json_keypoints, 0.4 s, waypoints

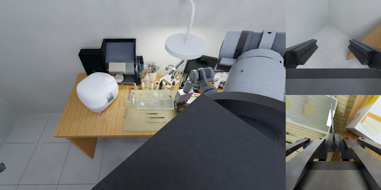R 343 -585 42, 10 -5 -99, -40 -92 1, 4. L 694 469 83, 73 -1 -68, 1 -100 2, 74. Base. Head -40 52. Camera 94 -39 873, 47 -40 -79, -65 -76 0
{"right": {"points": [332.0, -579.0, 161.6, 348.2, -573.7, 42.2, 338.7, -595.8, 42.3]}, "left": {"points": [606.4, 470.6, 164.2, 694.8, 422.4, 83.7, 693.9, 516.5, 81.4]}, "base": [0.0, 0.0, 0.000], "head": [-0.706, 0.907]}

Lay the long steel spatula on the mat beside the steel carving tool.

{"right": {"points": [320.5, -522.5, 160.5, 332.1, -512.2, 41.1, 332.7, -532.2, 41.1]}, "left": {"points": [606.3, 470.6, 164.0, 694.7, 422.3, 83.5, 693.8, 516.5, 81.2]}, "base": [0.0, 0.0, -0.001], "head": [-0.704, 0.908]}
